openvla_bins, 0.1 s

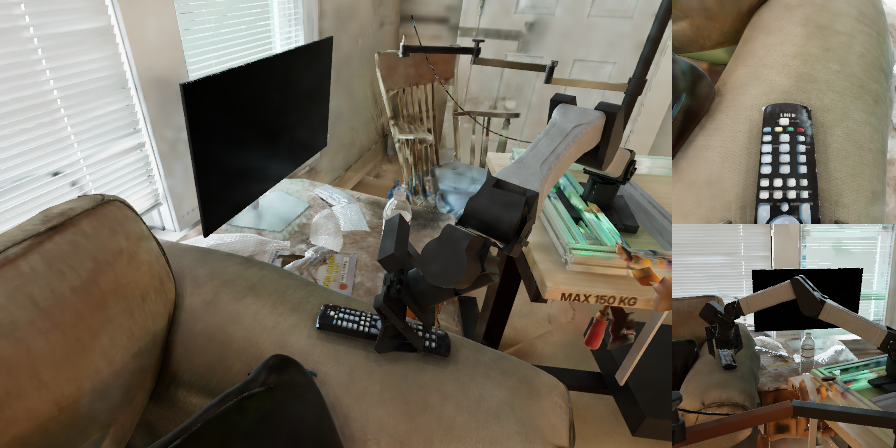R 77 162 621, -75 44 50, 21 -56 80, 74. Camera 638, 0 -84 -55

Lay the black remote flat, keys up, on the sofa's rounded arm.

128 128 128 128 128 128 255
